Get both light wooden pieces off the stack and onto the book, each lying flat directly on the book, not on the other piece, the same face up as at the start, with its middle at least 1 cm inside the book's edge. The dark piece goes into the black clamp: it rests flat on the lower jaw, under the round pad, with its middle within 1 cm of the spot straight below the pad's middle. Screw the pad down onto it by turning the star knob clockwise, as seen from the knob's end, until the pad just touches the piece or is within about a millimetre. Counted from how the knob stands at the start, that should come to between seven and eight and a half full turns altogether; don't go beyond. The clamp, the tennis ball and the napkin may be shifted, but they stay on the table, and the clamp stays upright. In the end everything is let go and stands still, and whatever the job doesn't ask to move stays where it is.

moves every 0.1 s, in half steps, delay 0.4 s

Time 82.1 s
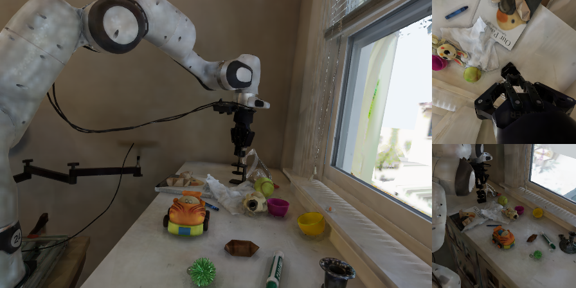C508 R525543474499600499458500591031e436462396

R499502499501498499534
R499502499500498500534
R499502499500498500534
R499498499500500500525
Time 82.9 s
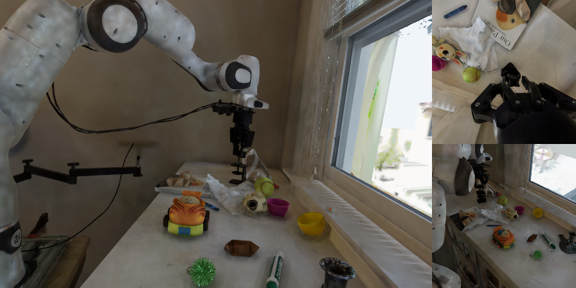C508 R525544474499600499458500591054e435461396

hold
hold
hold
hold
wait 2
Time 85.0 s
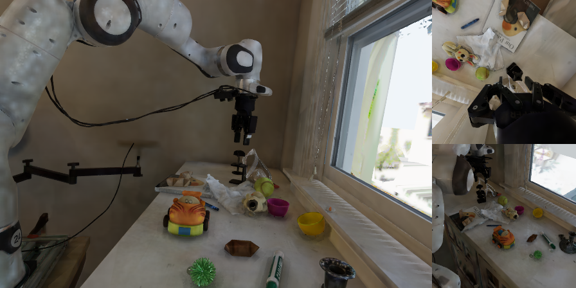C508 R526531467499600497461502592065e433458393

R483510406501506513495
R483512406500506514495
R481512408500506514495
R482512409501506513500
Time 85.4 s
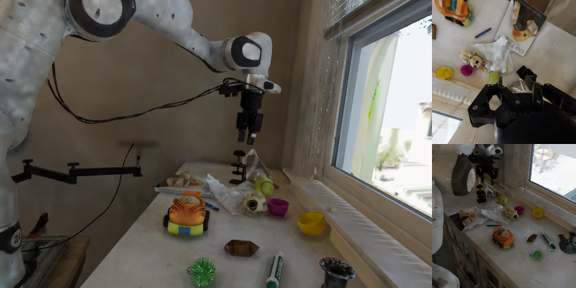C508 R527530453494600495466502594065e432456388

R484510410502506514500
R484510410502506514500
R484508410504506513500
R485510412504506513500
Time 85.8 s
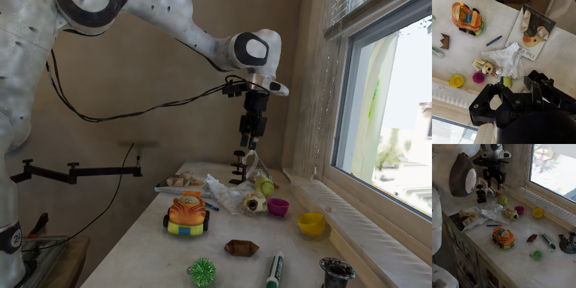C508 R527531439489599493471503596059e430454384

R484510413504506513500
R485510415504506513500
R487508416504506513494
R487508416504506513494
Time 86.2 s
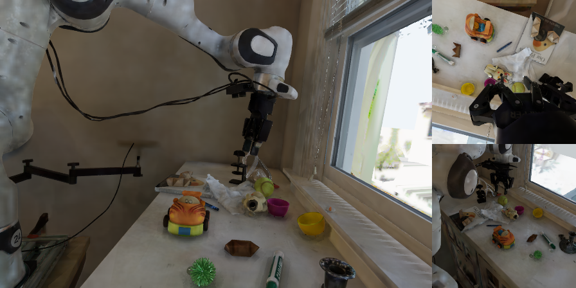C508 R527533424483598493475503597058e430452380

R488508418504508513495
R488510418505508511500
R489510419505506511500
R489510419505506511500
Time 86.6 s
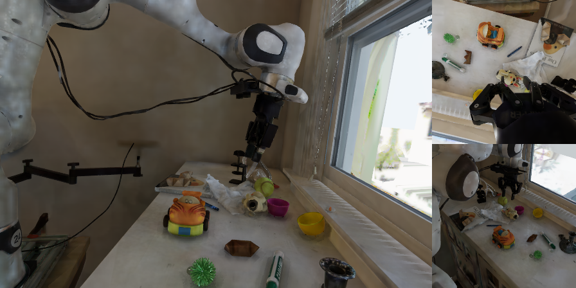C508 R527534410477597492480503598054e429452377

R489508419505506511500
R492510419505506511500
R495510419505506511495
R496514421505508511495
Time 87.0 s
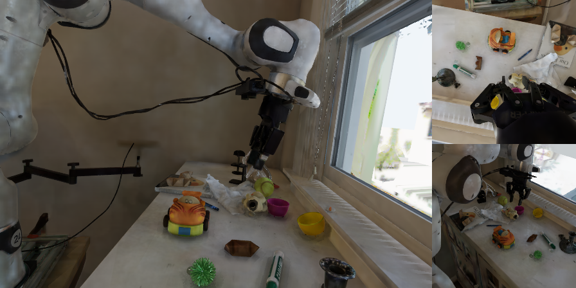C508 R526536396472596493485503599052e430452374

R501520422505508511500
R502526424505506511500
R506538428505506511500
R509548434507504510500
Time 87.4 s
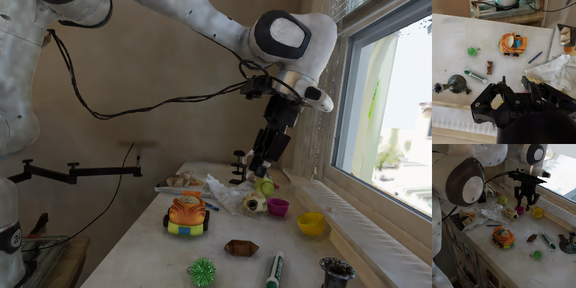C508 R525536381467594494490503599048e431452371

R510558446507504510500
R512560461507502507500
R513558473506500506500
R517542489
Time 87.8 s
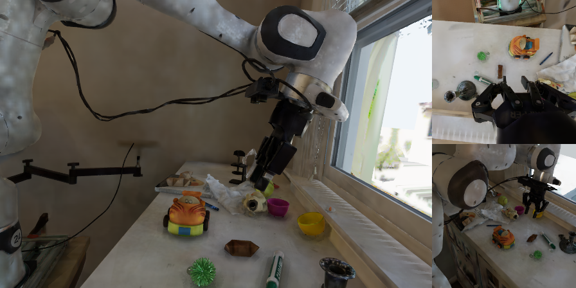C508 R524540368462592495495503600047e433453368

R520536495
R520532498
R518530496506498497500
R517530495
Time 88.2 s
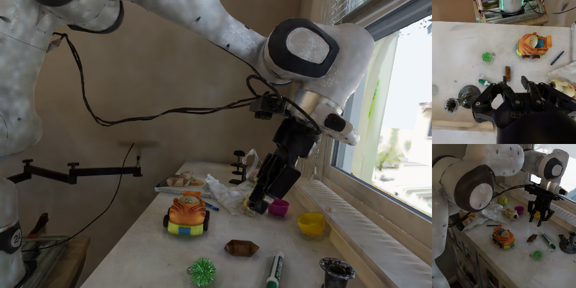C508 R523547360457590497498502600047e436455366

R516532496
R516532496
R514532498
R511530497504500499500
